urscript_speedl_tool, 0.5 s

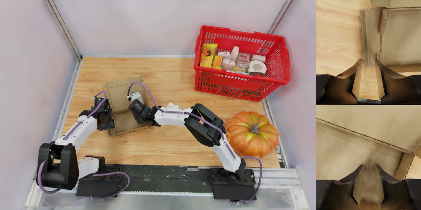R -114 931 470, -38 72 58, 84 0 54, 26. L -265 904 397, -7 91 41, 97 -2 22, 28. Camera 952, -1 87 50, 100 2 0

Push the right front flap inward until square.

speedl(in_tool([0.000, 0.000, 0.000, 0.00, 0.00, 0.00]), a=5) # right
rq_move(181) # right
speedl(in_tool([-0.022, -0.005, 0.017, 0.02, -0.06, 0.01]), a=5) # left
rq_move(176) # left
